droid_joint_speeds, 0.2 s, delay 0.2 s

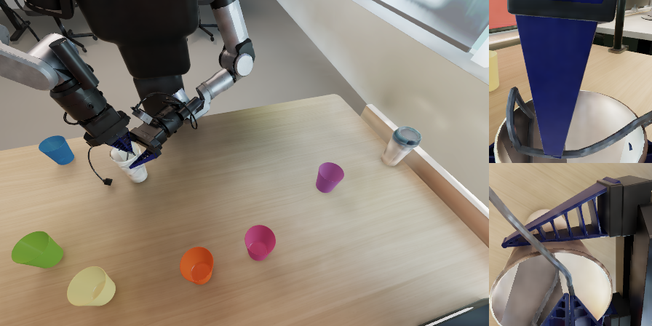R joints -95 -69 102 -122 -86 47 130, 305 -128 130, -2 18 -98, -57 81 16, 3. L joints -16 18 -65 -89 76 -23 150, 318 -154 108, 66 -75 -3, -75 -66 0, 79. Camera 852 62 645, -61 20 -77, 28 96 2

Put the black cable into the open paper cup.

[0.05, 0.42, 0.09, 0.21, 0.31, 0.32, 0.85, 1.00, 0.00, 0.00, 0.00, 0.00, 0.00, 0.00, 0.00, 0.26]
